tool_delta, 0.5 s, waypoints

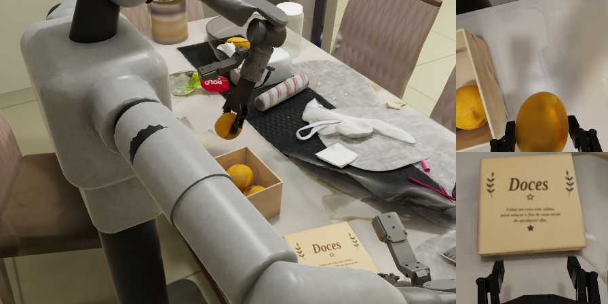R 262 746 519, -19 71 68, 96 0 26, 72. L 2 682 974, -36 92 -13, -35 0 94, 59. Camera 830, 0 63 78, 100 0 0

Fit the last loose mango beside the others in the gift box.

R500500500500500500501 L569373483478504549483
